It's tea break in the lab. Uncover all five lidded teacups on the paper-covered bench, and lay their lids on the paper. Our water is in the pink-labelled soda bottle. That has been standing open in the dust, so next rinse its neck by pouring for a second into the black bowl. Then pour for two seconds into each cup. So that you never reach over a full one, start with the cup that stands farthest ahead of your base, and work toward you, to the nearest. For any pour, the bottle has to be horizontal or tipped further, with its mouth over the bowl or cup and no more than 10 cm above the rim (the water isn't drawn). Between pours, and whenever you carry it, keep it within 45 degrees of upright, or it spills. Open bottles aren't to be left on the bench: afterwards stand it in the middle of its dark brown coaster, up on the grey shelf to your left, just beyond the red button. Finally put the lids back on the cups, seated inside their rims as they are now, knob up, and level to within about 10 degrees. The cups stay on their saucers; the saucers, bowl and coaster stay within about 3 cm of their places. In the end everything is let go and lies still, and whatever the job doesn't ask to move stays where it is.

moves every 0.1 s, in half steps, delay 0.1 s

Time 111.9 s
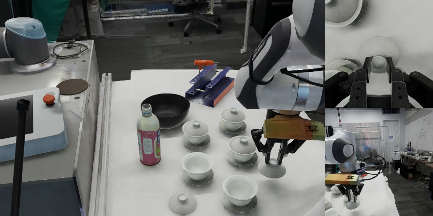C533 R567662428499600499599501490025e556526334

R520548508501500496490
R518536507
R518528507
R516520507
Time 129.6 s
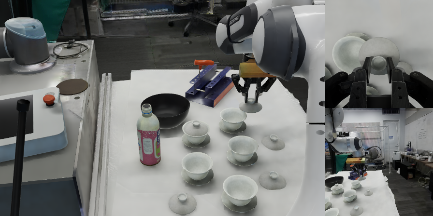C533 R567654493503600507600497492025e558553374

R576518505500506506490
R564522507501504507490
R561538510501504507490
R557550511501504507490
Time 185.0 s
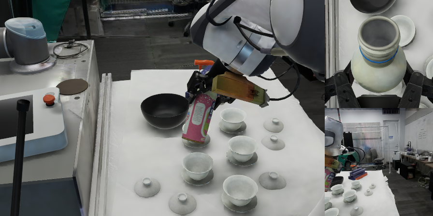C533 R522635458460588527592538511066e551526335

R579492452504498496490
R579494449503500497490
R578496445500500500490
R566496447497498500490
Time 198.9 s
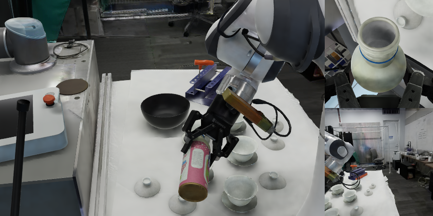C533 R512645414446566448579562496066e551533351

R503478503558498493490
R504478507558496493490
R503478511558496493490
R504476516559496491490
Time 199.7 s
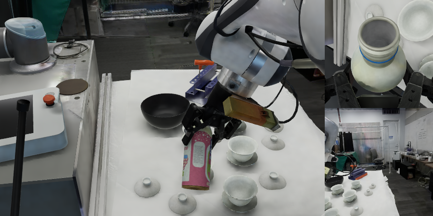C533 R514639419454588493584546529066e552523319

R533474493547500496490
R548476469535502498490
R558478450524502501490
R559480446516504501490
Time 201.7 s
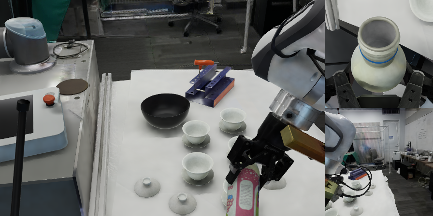C533 R535642386449582473582555512066e556523304

R513530516439498510490
R513522521453498507490
R513522524456498507490
R514518523459500507490
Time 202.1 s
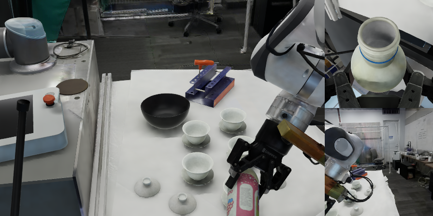C533 R535646385446570454580560497066e557524323

R513516521462500507490
R513516521462500507490
R511518523459500507490
R510518524458500509490
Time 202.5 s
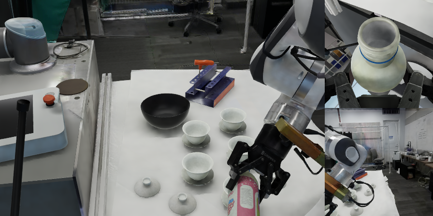C533 R535648384444560442578561487066e557527337

R509516525469500506490
R510512527480500506490
R507506524487500504490
R506498523492500503490
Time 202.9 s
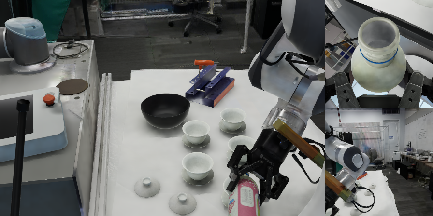C533 R535651384443551435577560479066e558531347

R506494520494500503490
R506496520
R504498516
R504502510
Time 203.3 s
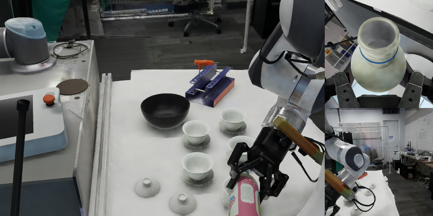C533 R536650386443549434577560479066e558532349

R501504504
R499504501
hold
hold
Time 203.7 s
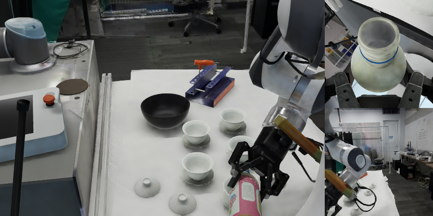C533 R537651387443548433577560477066e558533351

R497496500
R497496500
R497496500
R497496500
R497498500
R497498500
R497498500
R497498500
R497498500
R497498497
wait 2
R499500496
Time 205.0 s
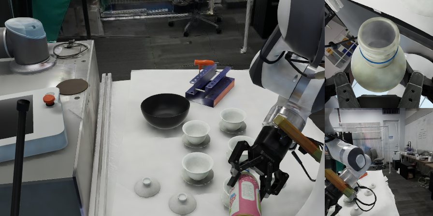C533 R536650388443548433577560478066e558533351

R499500496
R499502496
R499502496
R499502496
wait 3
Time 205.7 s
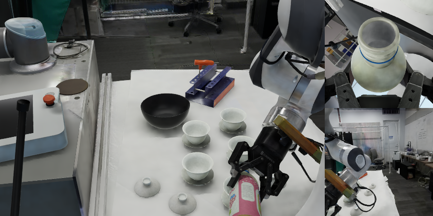C533 R536650387443547433576560477066e558533351

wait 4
R500492503514502497490
R500480503530502496490
R500468503542502491490
R500456500552502490490
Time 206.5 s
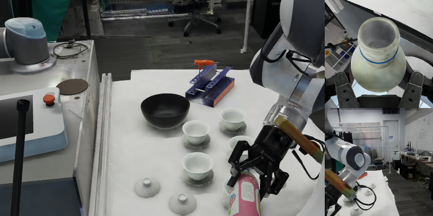C533 R536650388443552437577561482066e558531347

R499452499557500488490
R501452499557500488490
R503456500557500488490
R506460503555500487490
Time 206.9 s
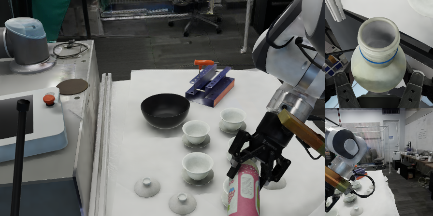C533 R536643390445569454579561497066e557525327

R507462507557500486490
R507462510557500486490
R509462514557498486490
R510460518557498486490
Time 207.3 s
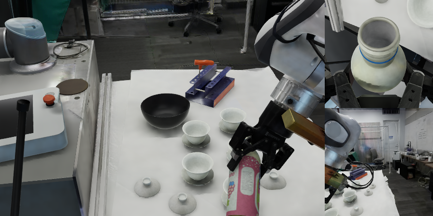C533 R536637392448582475582556513066e556523306

R511460523557498486490
R510460527558498487490
R497460537557494488490
R483458545555488490490
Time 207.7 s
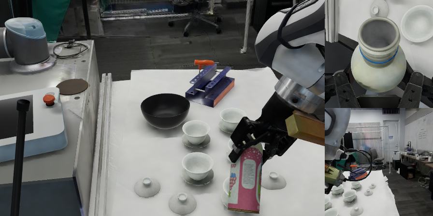C533 R537632396454589498585545527066e555526288

R462462555544478493490
R446464562534472491490
R446472562524472493490
R442474570518472493490
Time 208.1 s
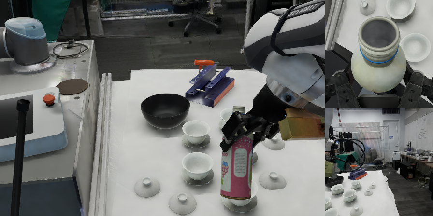C533 R532626402456589513583535544066e556529280

R439470578514472491490
R434470587511470491490
R430470591510472490490
R427472594510474490490
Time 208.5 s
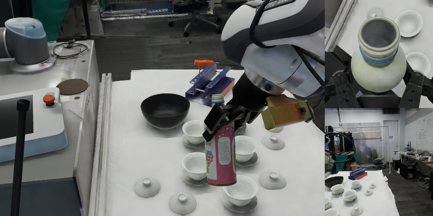C533 R522621408457589515577528558066e557528284

R425474595510476490490
R425474595510480490490
R425474595510482490490
R427476594510484490490
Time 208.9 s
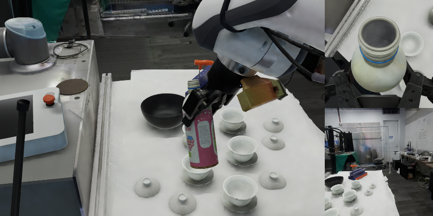C533 R511617417459590515571522567066e556525294

R427476594510486490490
R427476594511490489490
R427476594511492489490
R425476595511496489490
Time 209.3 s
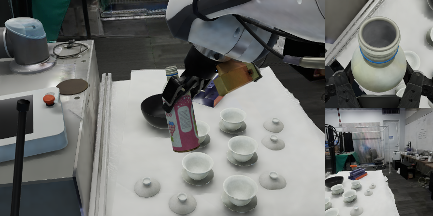C533 R501612426460590518567516572066e554523302

R424476594510498490490
R423476595511498491490
R421476594510500493490
R420476595511502494490
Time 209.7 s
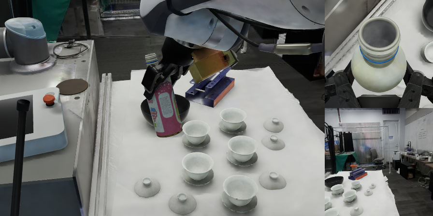C533 R490608434462590522566509574066e551523310

R420476595510504496490
R418476594511506497490
R418476594510506499490
R415476594511506500490
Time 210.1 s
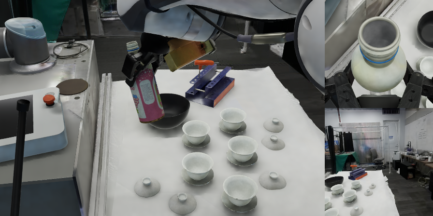C533 R479604443464589528568504573066e548523318

R415476594510506501490
R413476594511508503490
R413476594510508504490
R413476594510508504490
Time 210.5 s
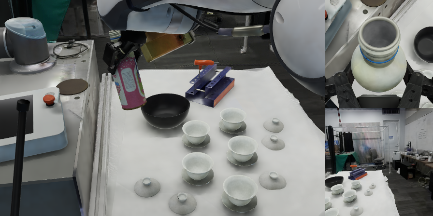C533 R468599452464587534570502571066e544524326

R411476592510506507490
R410476594510506507490
R410476594511508508490
R410476594511508508490
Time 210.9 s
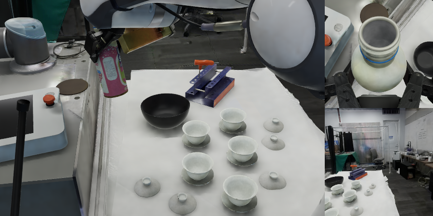C533 R457594460462584539572501569066e541527334

R410476594513508510490
R408476595513510510490
R410476597513510510490
R411478595513510510490
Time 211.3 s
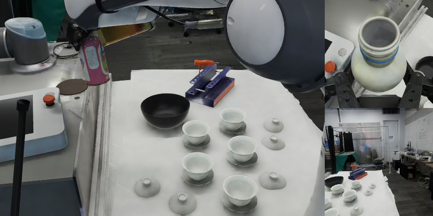C533 R445590468460580545575500566066e537530342

R413490596514512511490
R413500599517512511490
R434508584514510508490
R438532577513508507490
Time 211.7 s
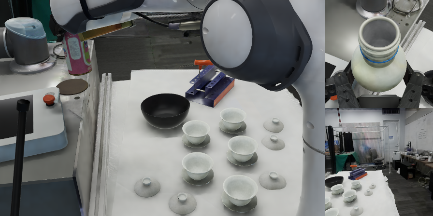C533 R434587477458574552578501562066e532535349

R444548574513508507490
R456544564511508506490
R466554554508506503490
R476554547507504501490
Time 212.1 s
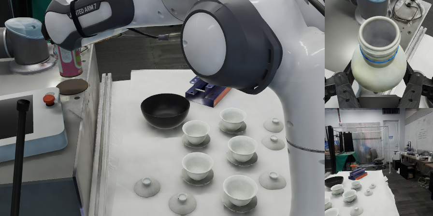C533 R427592482457571556580502560066e527540355

R482552541507504501490
R485548538507504501490
R486540534506502500490
R490536530
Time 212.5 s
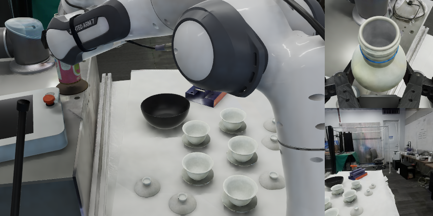C533 R425599485457569557581502559066e525543358

R493532527
R494528525506502500490
R496530524504502499490
R496532521
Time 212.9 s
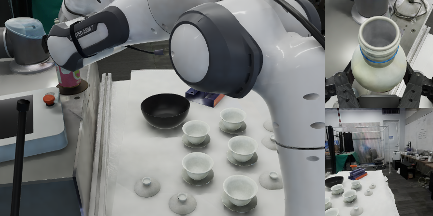C533 R425602485456569558581502559066e524544359

R496532521
R496526521
R497522520
R497518520
